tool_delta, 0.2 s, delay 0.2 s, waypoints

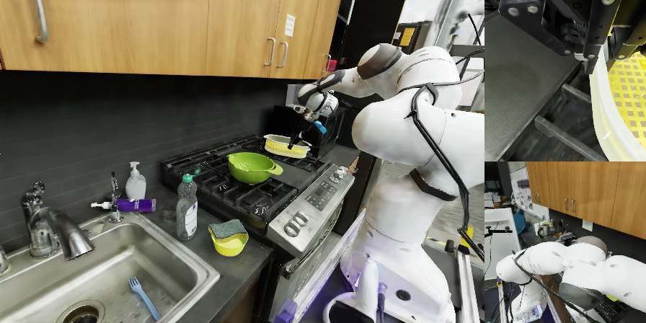R 294 383 1172, -34 94 4, 6 -2 100, 11. Camera 687, 4 39 92, 99 -11 0

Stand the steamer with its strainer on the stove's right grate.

R493501511503497500489
